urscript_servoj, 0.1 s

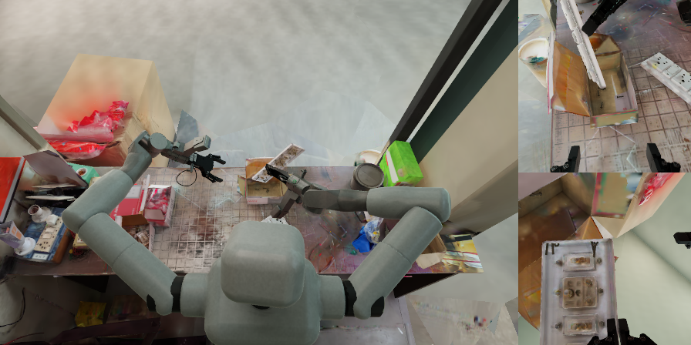R joints 113 42 -135 -119 -30 25 10, 488 -15 185, 70 58 -41, -19 71 68, 2. L joints -108 52 126 -76 -68 -8 -67, 471 165 176, -4 -79 -62, -100 7 -3, 69. Camera -122 2 1182, 51 2 -86, 2 -100 0
servoj([1.9720, 0.7288, -2.3536, -2.0762, -0.5231, 0.4332, 0.1827]) # right
rq_move(247) # right
servoj([-1.8827, 0.9065, 2.2051, -1.3253, -1.1908, -0.1397, -1.1626]) # left
rq_move(3) # left

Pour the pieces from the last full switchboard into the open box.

servoj([1.9492, 0.7622, -2.4058, -2.0555, -0.6685, 0.4085, 0.0531]) # right
rq_move(255) # right
rq_move(1) # left
